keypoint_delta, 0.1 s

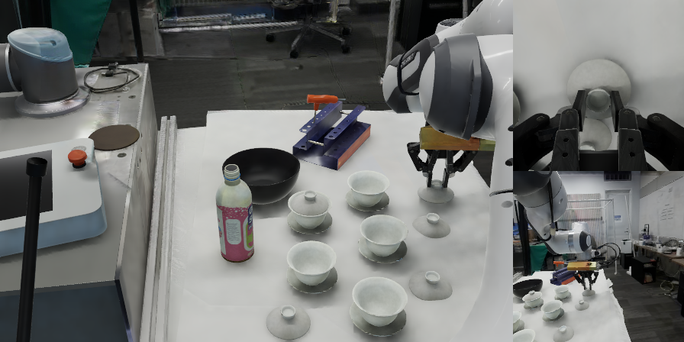R 354 675 966, 4 100 4, 99 -3 -14, 25. Camera 732, -2 55 83, 100 4 0

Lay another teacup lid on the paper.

R505509504518498503468501511
